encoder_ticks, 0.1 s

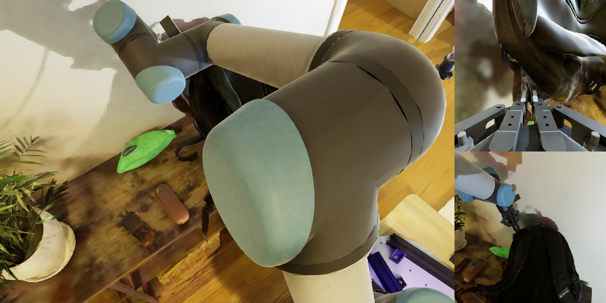R joints -185 -55 85 -129 -115 92, 719 -28 597, 11 -43 -89, -98 10 -17, 6. Camera 191 240 1226, 38 -31 -87, -63 -78 0
-53,1418,3010,583,741,3090,6

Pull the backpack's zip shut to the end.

-78,1414,2969,625,780,3192,0
